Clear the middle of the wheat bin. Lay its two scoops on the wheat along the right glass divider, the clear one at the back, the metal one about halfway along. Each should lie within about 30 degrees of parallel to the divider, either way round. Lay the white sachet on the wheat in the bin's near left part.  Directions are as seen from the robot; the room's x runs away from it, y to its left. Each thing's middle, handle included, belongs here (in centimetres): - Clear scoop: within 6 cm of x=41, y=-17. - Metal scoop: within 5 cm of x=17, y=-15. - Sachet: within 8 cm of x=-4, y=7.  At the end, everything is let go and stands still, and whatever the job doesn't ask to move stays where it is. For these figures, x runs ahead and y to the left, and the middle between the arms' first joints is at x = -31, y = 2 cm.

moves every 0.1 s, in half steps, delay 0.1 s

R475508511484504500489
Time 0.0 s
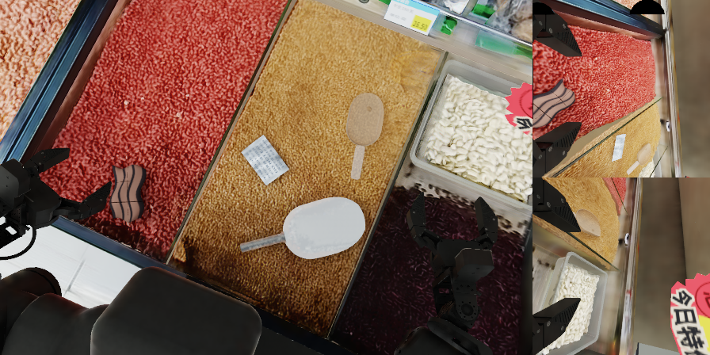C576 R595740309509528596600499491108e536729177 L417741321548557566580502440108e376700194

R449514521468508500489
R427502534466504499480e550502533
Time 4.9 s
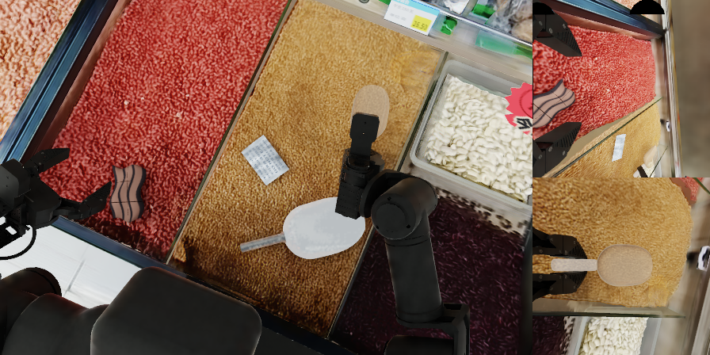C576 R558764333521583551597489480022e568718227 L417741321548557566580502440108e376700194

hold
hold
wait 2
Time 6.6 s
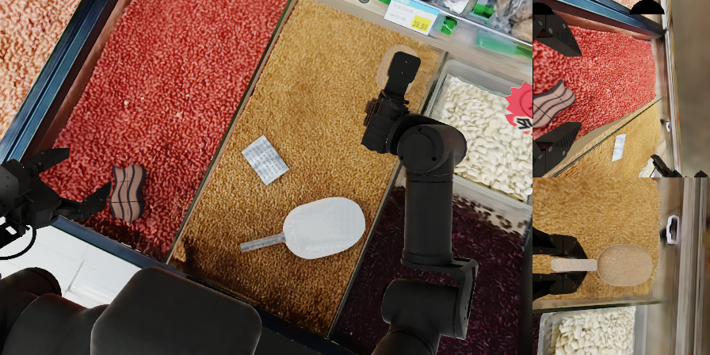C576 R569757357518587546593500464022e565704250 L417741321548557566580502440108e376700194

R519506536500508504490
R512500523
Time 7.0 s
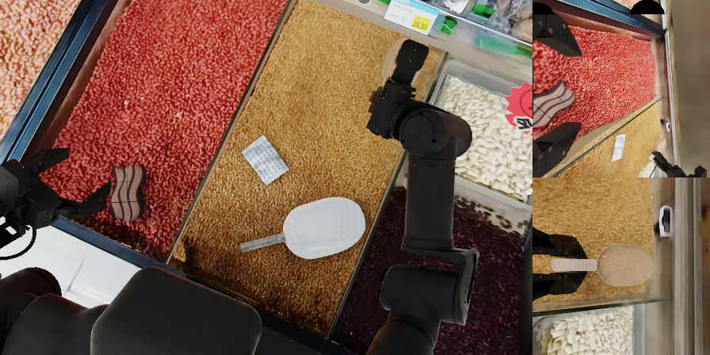C576 R572758362517587545592502461022e564700255 L417741321548557566580502440108e376700194

R507518508e504484509
R512512507
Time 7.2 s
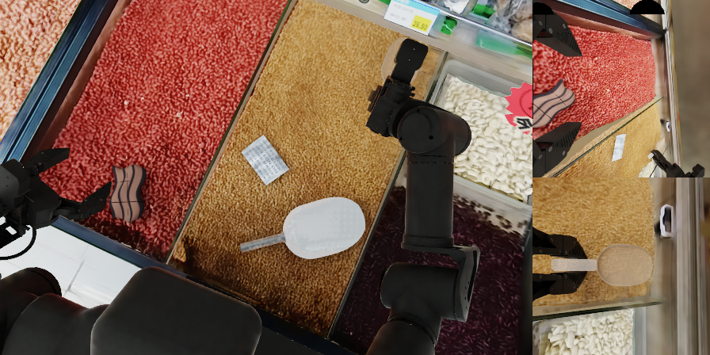C576 R572760364517588545592503461022e564698256 L417741321548557566580502440108e376700194

R510512506500504500490
R509512508
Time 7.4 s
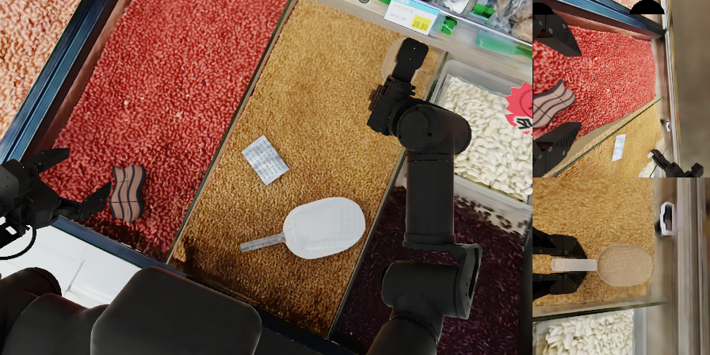C576 R572761364517588545592503461022e564698257 L417741321548557566580502440108e376700194

R505514507
R504508505
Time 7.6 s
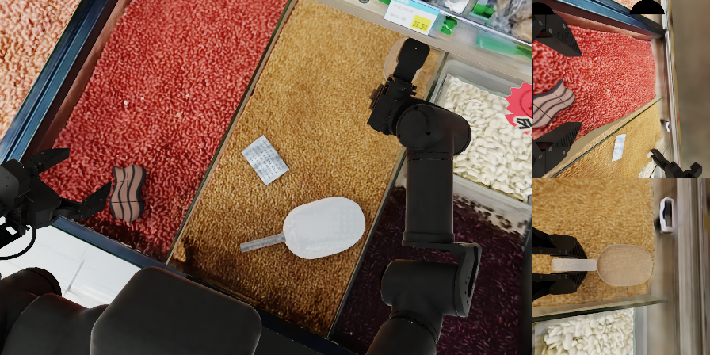C576 R573762365517588545591503459022e564697257 L417741321548557566580502440108e376700194

R503502502500502500525
R501500503500500500525
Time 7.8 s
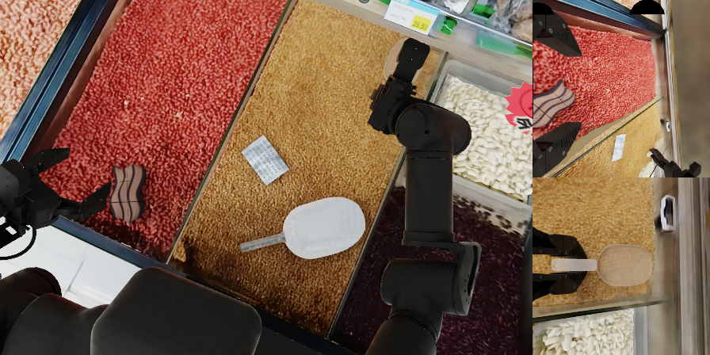C576 R574763365517588545591503459023e563697258 L417741321548557566580502440108e376700194

R502500501500500500521
R503500499500500500509
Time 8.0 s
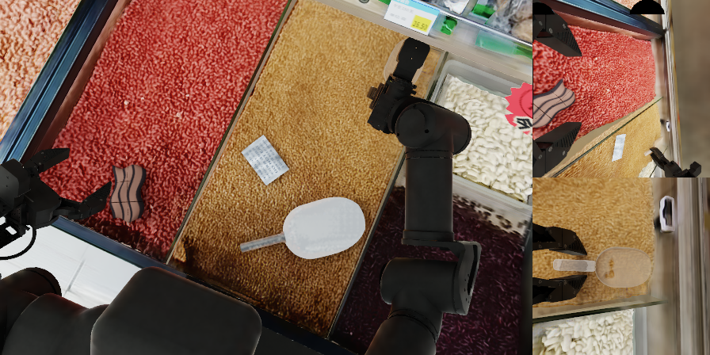C576 R574763366517588545591503459040e563696258 L417741321548557566580502440108e376700194

hold
hold
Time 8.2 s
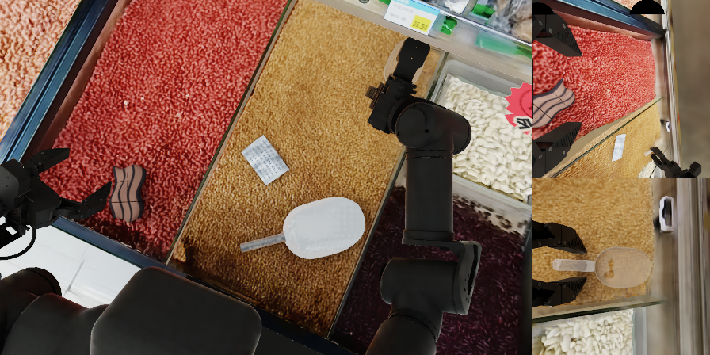C576 R574763366517588545591503459045e563696258 L417741321548557566580502440108e376700194

hold
R501476491497502501500
R498448483
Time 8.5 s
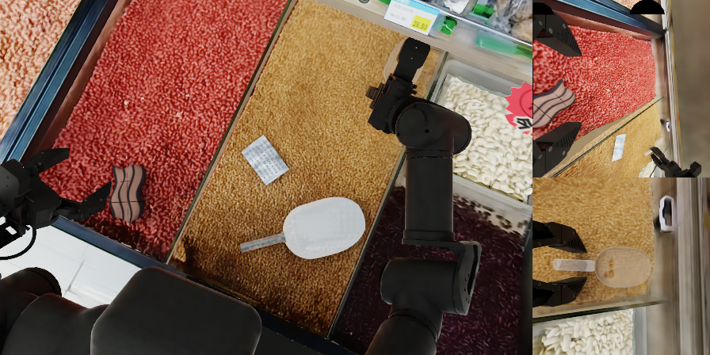C576 R574762365517588544591503459045e564696258 L417741321548557566580502440108e376700194

R484446472500508504500
R470462460496514507500
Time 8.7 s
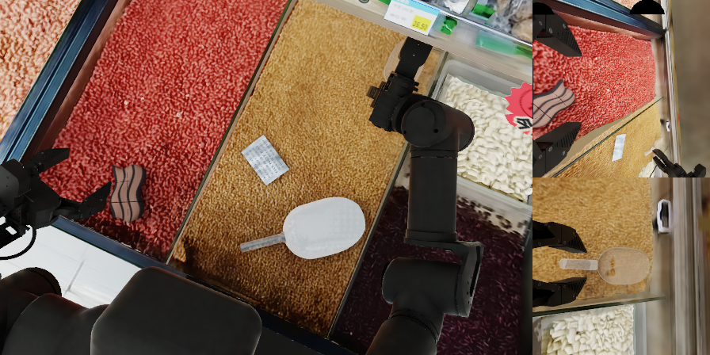C576 R573756363518588543590502457045e564697257 L417741321548557566580502440108e376700194

R455486449491514511500
R447488451493514512500
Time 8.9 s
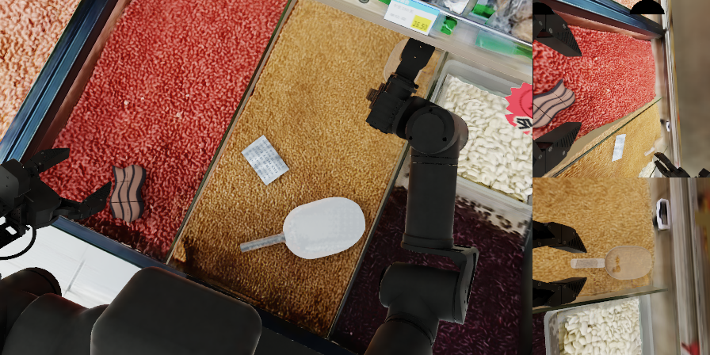C576 R571753358519590539588503452045e563700255 L417741321548557566580502440108e376700194

R450492451494516510500
R448496450494516510500e494536471
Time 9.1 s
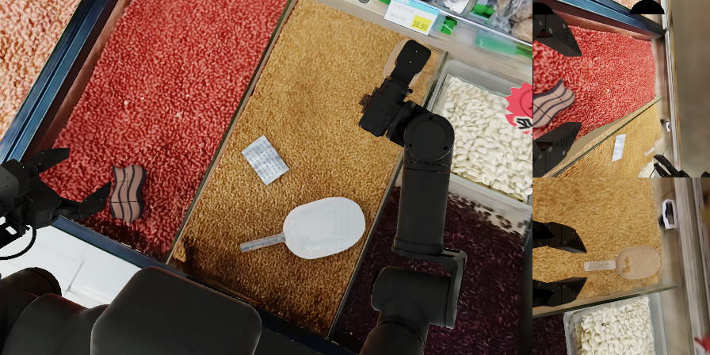C576 R567752354518591537586504448045e561703254 L417741321548557566580502440108e376700194

R448496450494516510505e543506460
R459498447493514508505
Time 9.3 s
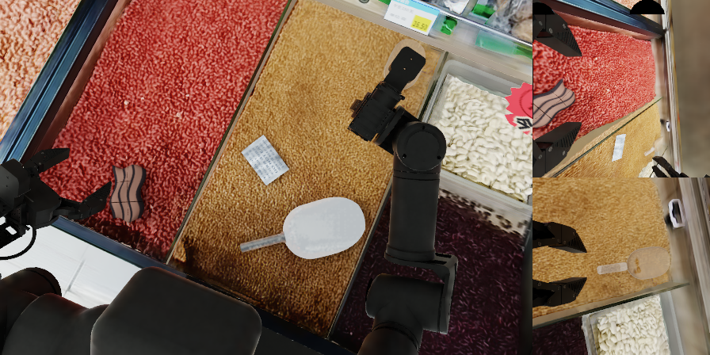C576 R560751347515593533581508441046e561707250 L417741321548557566580502440108e376700194

R466498443491514504505
R463496444492514502500e576444477
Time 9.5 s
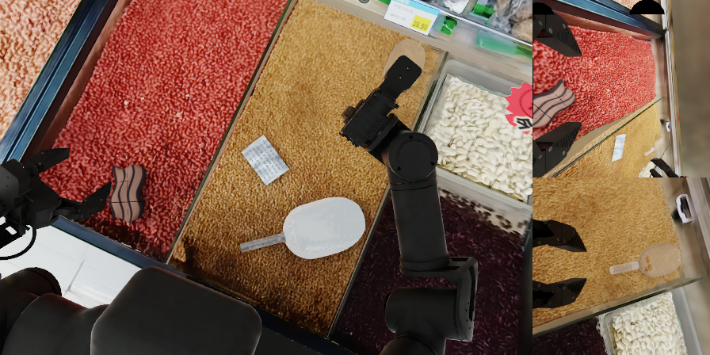C576 R555751342513595530577510436049e569704247 L417741321548557566580502440108e376700194

R464496447492512502500
R461496448493512505500
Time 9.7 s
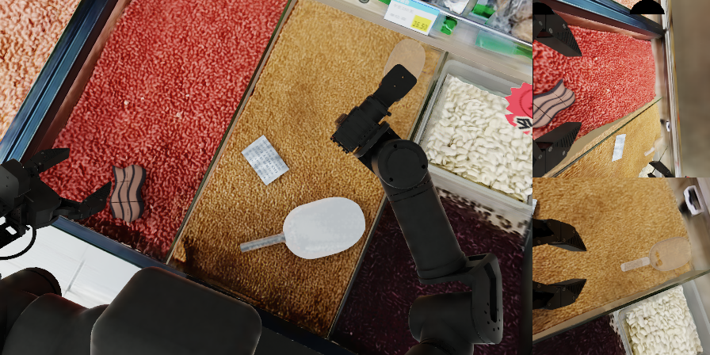C576 R551751336512596526573509432051e576699244 L417741321548557566580502440108e376700194

R458494448493514505500
R459496447493514505500e532452500
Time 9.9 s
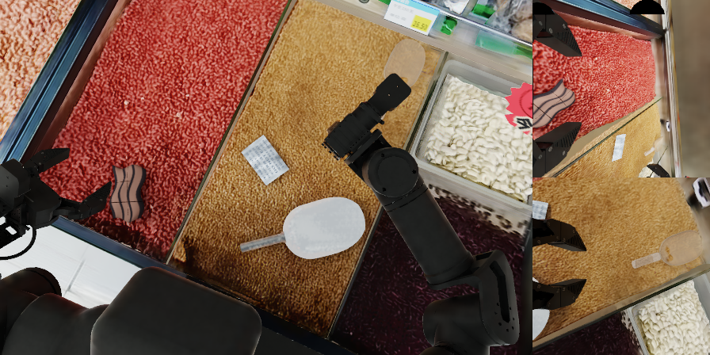C576 R546750331511597522568509428051e580695243 L417741321548557566580502440108e376700194

R459496447494514506500
R460496449494514506500
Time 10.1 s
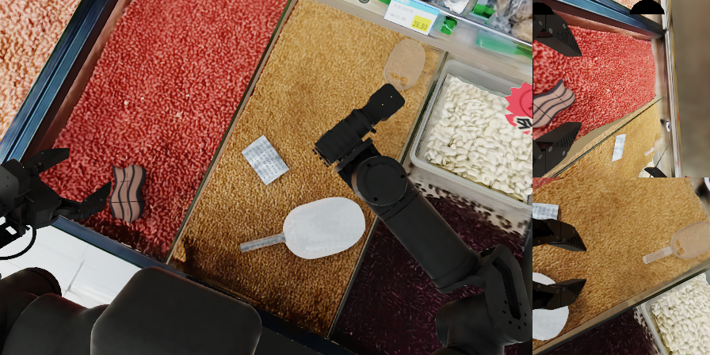C576 R542750325510598519564509424051e582691243 L417741321548557566580502440108e376700194

R456498447492514507505e514464508
R458498448492514507505e510464510
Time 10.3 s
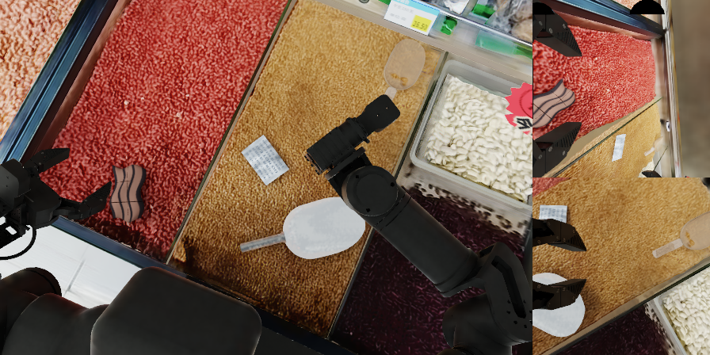C576 R537750320508598516559508420051e584689243 L417741321548557566580502440108e376700194

R459498451494514506505
R455500449494514506500
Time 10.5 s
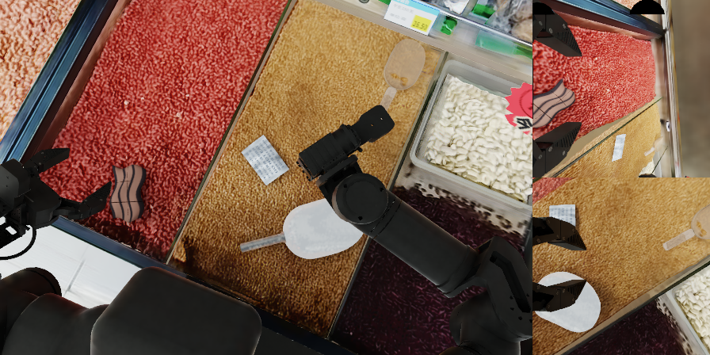C576 R533750314506599513554507416055e585686244 L417741321548557566580502440108e376700194

R453502445493514508500e500482512
R452500447493514508500
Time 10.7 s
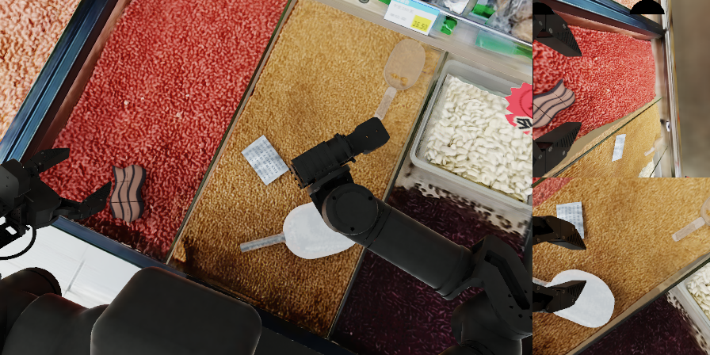C576 R529750309504599510549507413056e585685245 L417741321548557566580502440108e376700194

R453502450493514508500
R449506448492514509500
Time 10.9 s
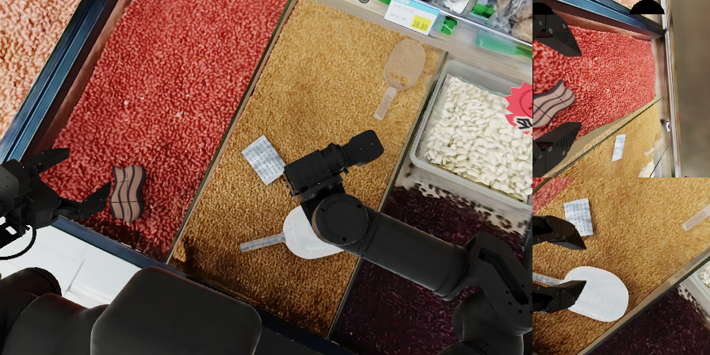C576 R524750304502600507543506410057e584684246 L417741321548557566580502440108e376700194

R452508447492514509500
R452510447493514508500e487498518
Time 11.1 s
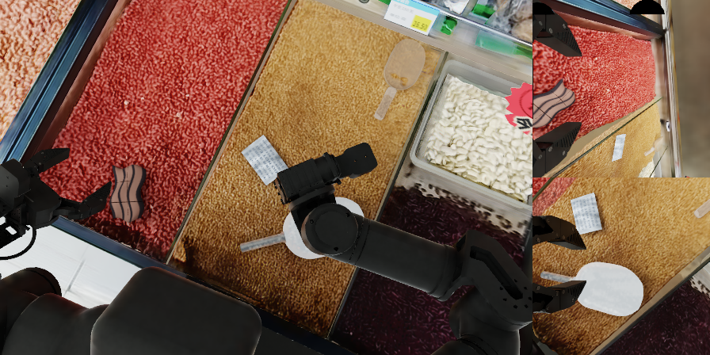C576 R520751299499600505538505408057e583684247 L417741321548557566580502440108e376700194

R469508466495508504500e493488517
R475506474495504504500
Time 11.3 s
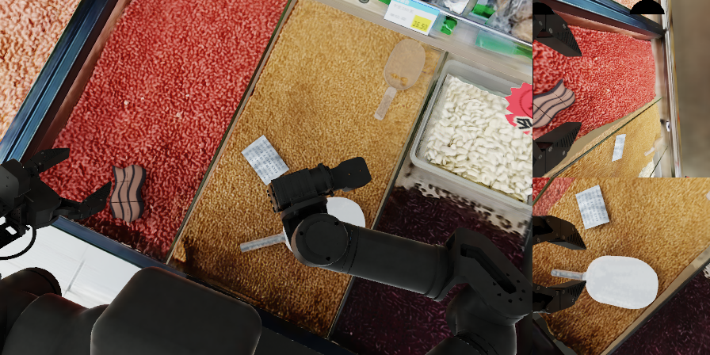C576 R515752293496600502533503406057e582684249 L417741321548557566580502440108e376700194

R475508474497508505500
R470512469495508504500
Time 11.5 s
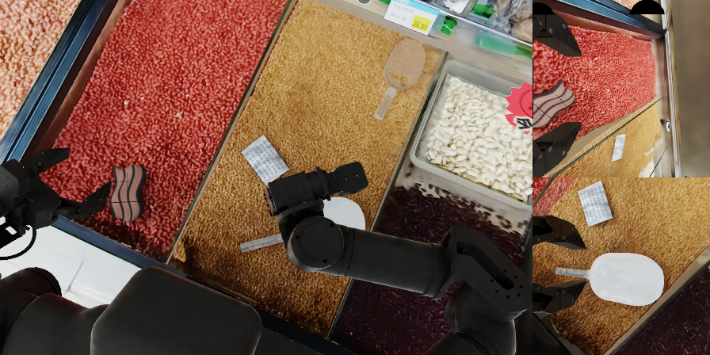C576 R514753291495600501531502405057e581684250 L417741321548557566580502440108e376700194

R480508479496504502500e493486517
R486510488498504503500e497480514
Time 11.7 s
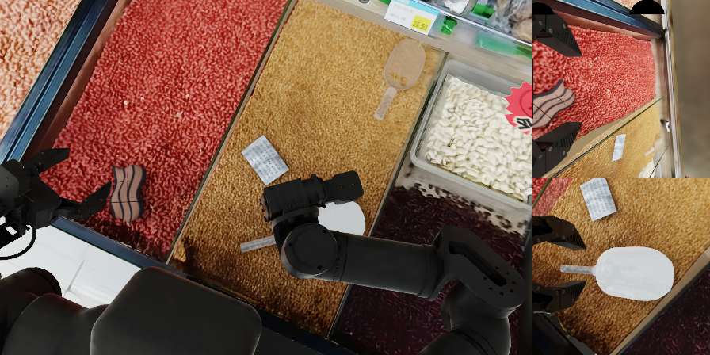C576 R511754288493600499528501404057e580685250 L417741321548557566580502440108e376700194

R492508493501504503500
R490512490499504502500
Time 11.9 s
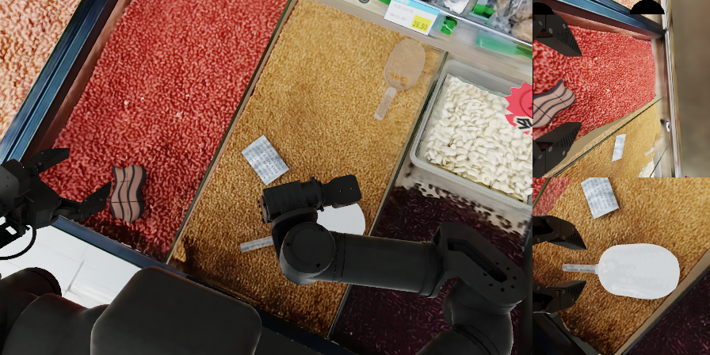C576 R510755287492600499526501404057e580683251 L417741321548557566580502440108e376700194

R490512490497504501500
R489512491498504503500
